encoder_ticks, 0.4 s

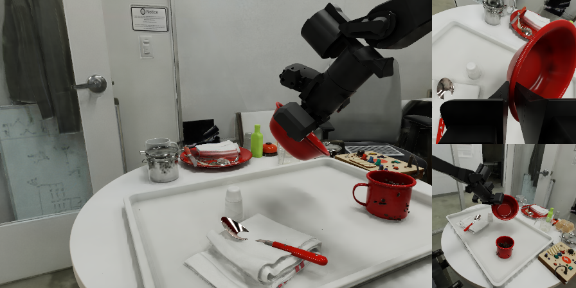R joints 11 99 74 -22 4 -12, 466 77 193, 69 6 -72, 29 -94 19, 3. Camera 47 473 321, 85 -45 -26, -47 -88 -3
2170,3174,2888,1803,2090,1911,3

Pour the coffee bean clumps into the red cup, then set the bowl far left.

2306,3401,3162,1654,2129,1477,0
